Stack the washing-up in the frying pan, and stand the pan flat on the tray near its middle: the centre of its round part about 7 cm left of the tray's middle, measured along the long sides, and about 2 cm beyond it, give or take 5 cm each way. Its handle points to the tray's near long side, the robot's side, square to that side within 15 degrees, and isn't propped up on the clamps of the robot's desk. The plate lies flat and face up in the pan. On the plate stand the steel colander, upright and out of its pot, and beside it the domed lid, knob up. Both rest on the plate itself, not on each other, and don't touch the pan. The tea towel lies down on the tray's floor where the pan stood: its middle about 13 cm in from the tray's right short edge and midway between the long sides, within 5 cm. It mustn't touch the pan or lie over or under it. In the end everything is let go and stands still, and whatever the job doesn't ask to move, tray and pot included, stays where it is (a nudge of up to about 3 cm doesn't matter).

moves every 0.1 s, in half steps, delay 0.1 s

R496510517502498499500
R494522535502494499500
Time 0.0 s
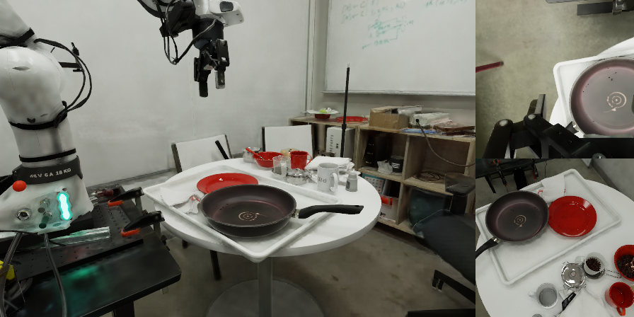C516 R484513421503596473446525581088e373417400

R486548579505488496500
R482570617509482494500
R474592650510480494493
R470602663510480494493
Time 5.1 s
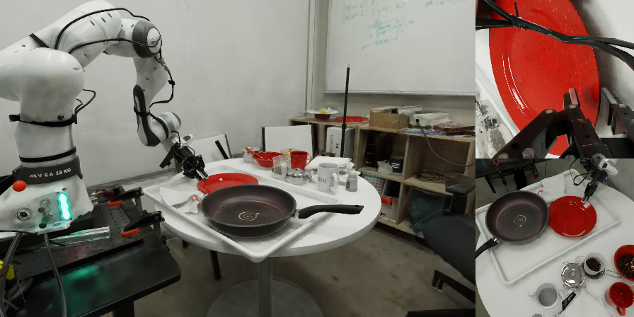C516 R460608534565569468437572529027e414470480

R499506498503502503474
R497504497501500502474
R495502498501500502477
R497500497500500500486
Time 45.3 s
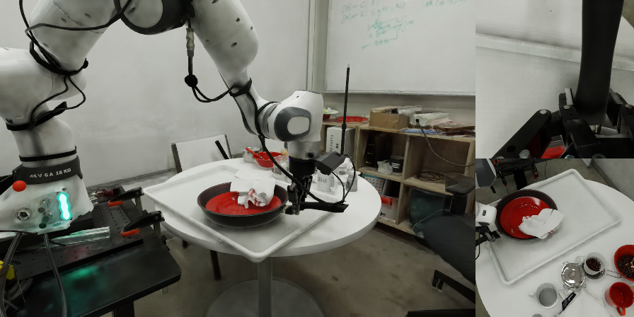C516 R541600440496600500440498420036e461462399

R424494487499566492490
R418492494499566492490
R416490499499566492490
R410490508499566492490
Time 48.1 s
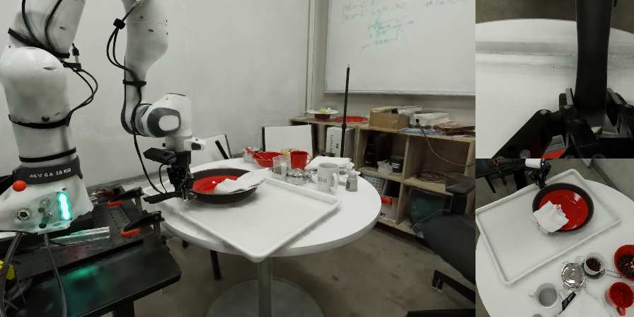C516 R448601471496600497426499567035e425434443

R530490520507506491490
R525492520505504491490
R517494517504502494490
R510498513
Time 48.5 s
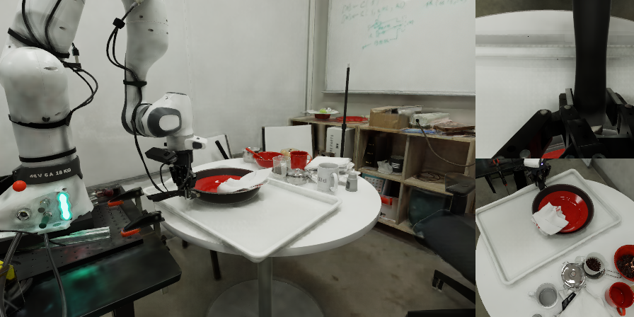C516 R451600472499600499428500569035e425434443

R504500511
R503500507
R502502506
hold
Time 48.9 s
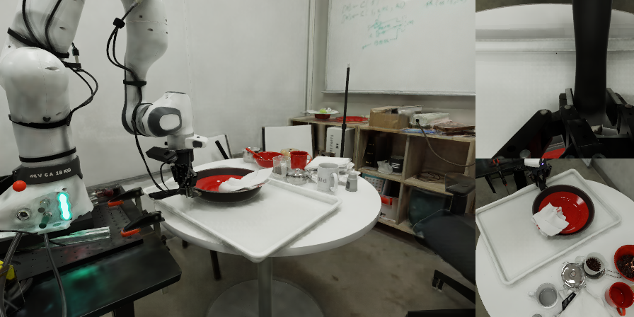C516 R452599473500600500429500570035e425434443

hold
hold
R497504499
R497504499
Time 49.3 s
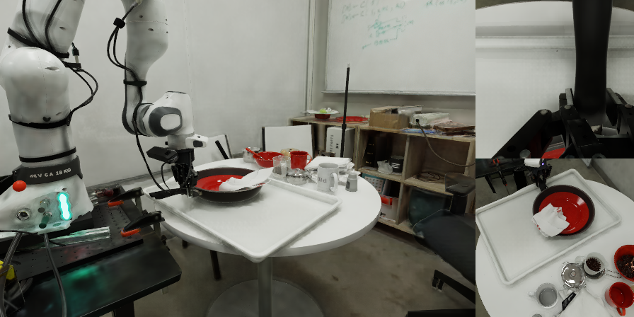C516 R452599473501600500428500570035e425434443

R496504500
R496504500
R496504500
R496504500
R496512500
R497522499
R497522499
R497518499
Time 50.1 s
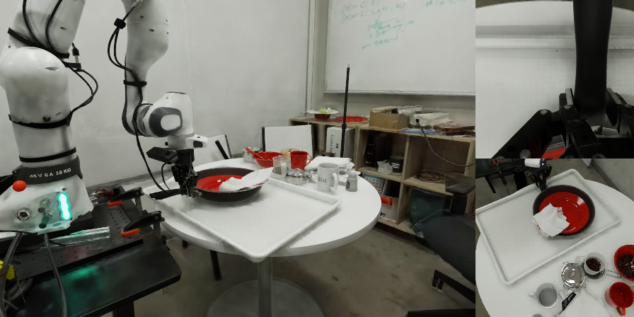C516 R452600473501600500428500569035e425434444

R498514501498500501522
R500508500498500501522
R500506500498500501522
R500506496498500501514
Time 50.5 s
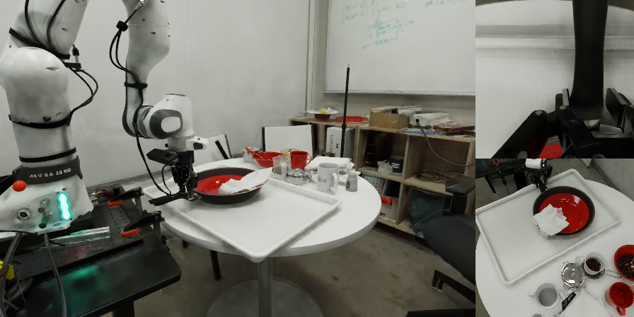C516 R452601474501600501427500569047e426435445

R498486490498502501505
R497466488
R515422488502502506500
R529380486506502510500
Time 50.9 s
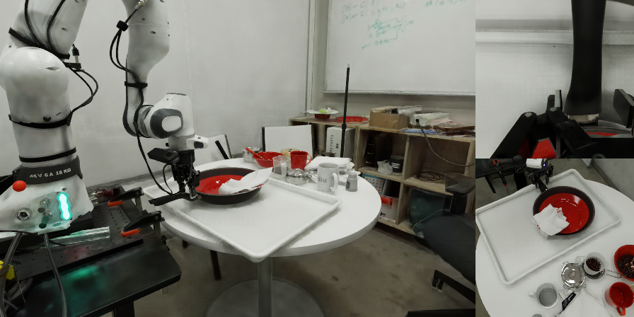C516 R453599476501600502427500569057e425433440

R582372480519502525500
R632380469529502534500
R669406470537502544500e550494360
R692428486547500552500e593534377
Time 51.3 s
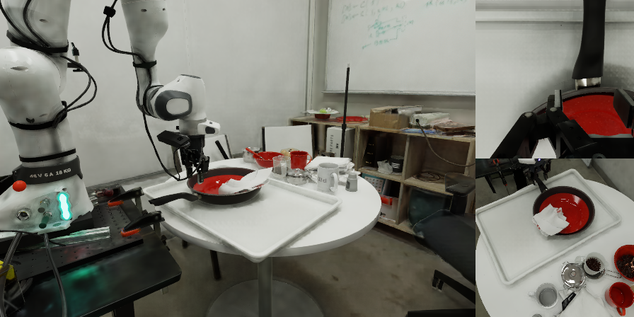C516 R465583473491599509429487570057e426428424

R706456515558500559500
R702484542564502558500
R688526572567502560500
R674552590564502558500
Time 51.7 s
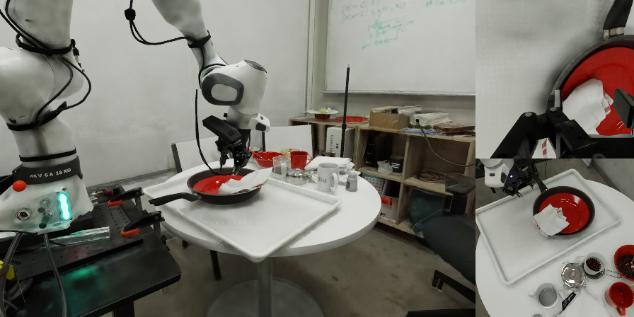C516 R492575470471592527435460565057e437434412

R628556583553502546500
R622560580549504543500
R589542561539502532500
R597534560539502532500
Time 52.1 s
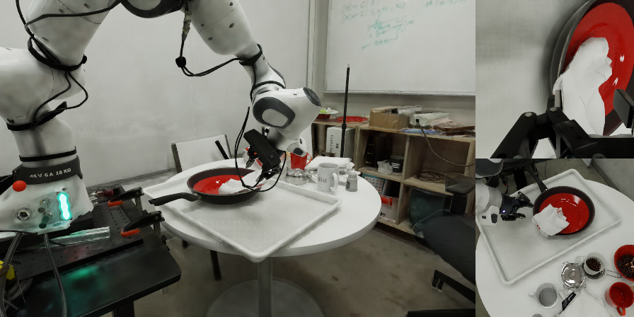C516 R511583478453576545447435555057e458458405

R582524554532502526500
R578520551531502524500
R570520547529502523500
R552510538522502517500
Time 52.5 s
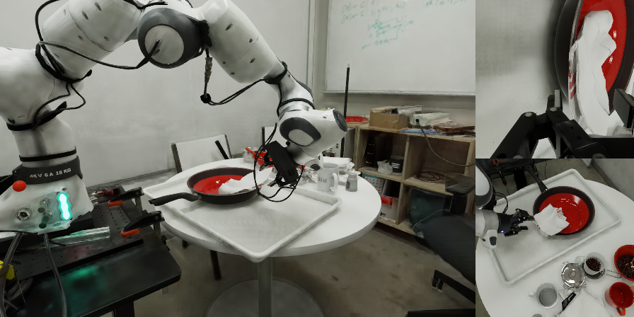C516 R522588482445565553455424547057e466478406

R536504531518504512500
R520494524513504510500
R512486519510504509500
R507480519509504507500
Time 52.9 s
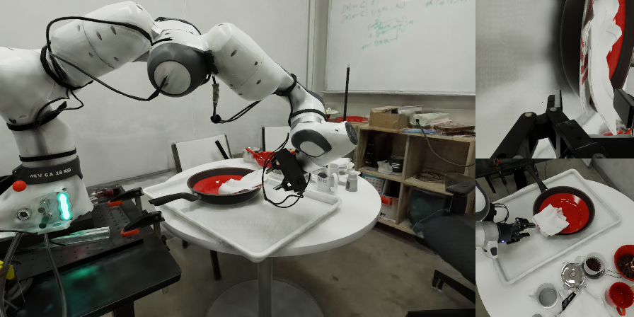C516 R526592485443560556458420543057e469489409

R504480516509504507500
R503484514507502506500
R501492508504502505500
R500498504
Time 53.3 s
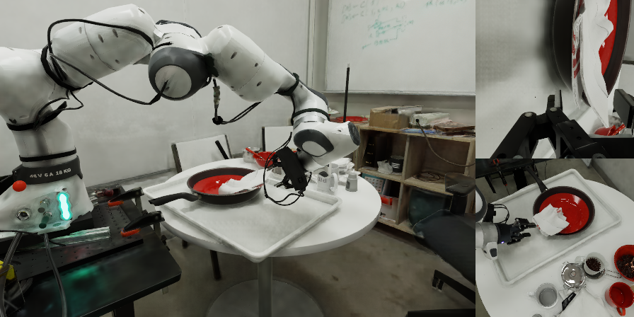C516 R527589486442557558460418541057e469491409

hold
hold
hold
hold
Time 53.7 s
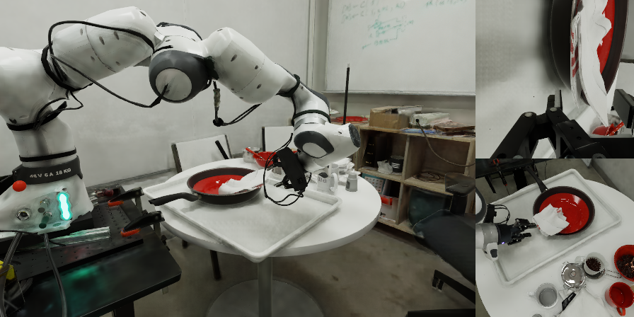C516 R527589487442556559461417540057e469492410

hold
R493506509497498497500
R485514521493494494500
R472532543489490487500
R461548559484486483500
R458554551484488483500
R459550533486490486500
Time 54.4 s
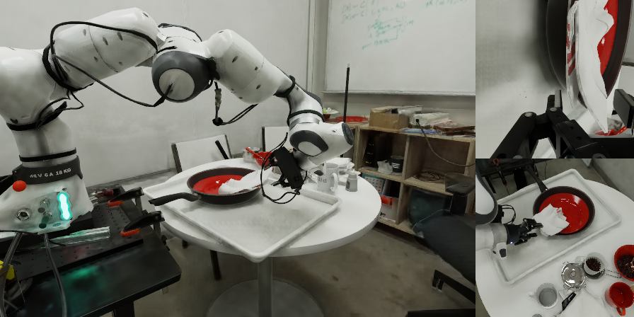C516 R523593496441559556457419540057e469492414

R474536506487494490500
R490524485490496491500
R497516475490498491500
R499514475491498493500
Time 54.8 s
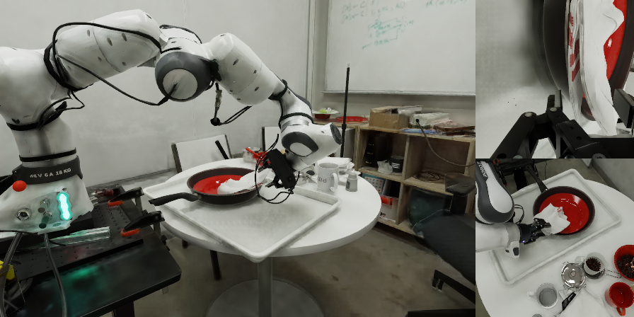C516 R520595500441560554456420541057e468492417

R497512477493498492500
R497510477493498492500
R494508481493498494460
R490502487494496496460
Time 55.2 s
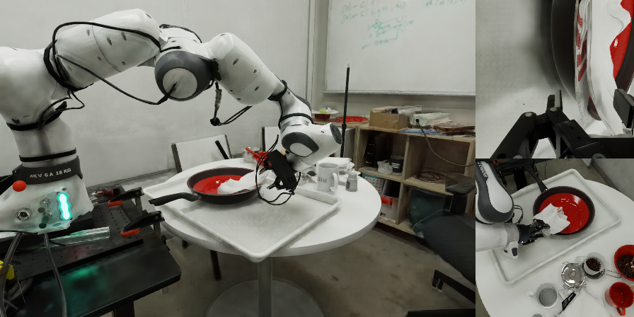C516 R521597498443563553454422543054e468491416

R490502491497496499460
R490502496497498499460
R494510496498498501466
R494516496498500501475
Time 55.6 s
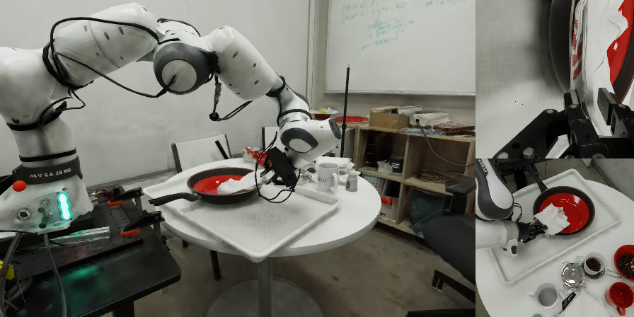C516 R521595497443564551452423543022e468488416

R494520496498500501479
R496518495500500500480
R492498497500500500480
R488478498
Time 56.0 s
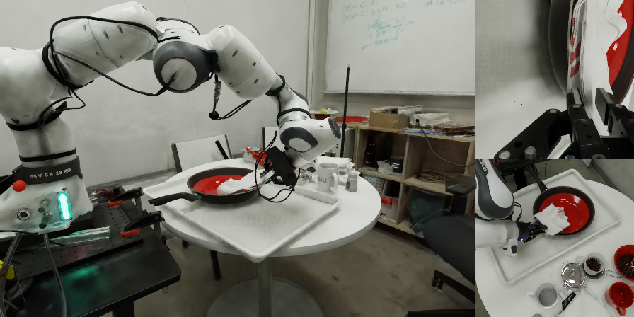C516 R520595497443564551452424543021e468487416

R478440500497498497490
R469404504495494493490
R449364503484484476481
R431336499474474461484
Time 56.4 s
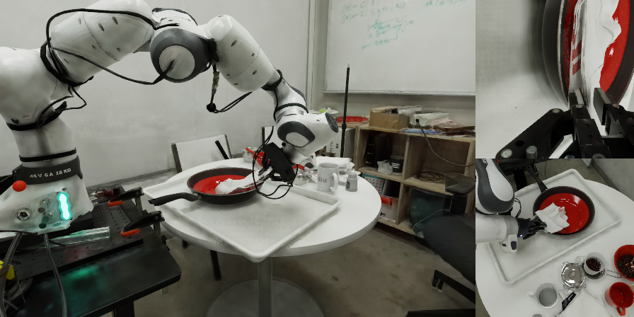C516 R518590496444567549449426544016e466479415

R412322494465468449485
R396320488457464442485
R406352486463470450486
R421386486469476461491
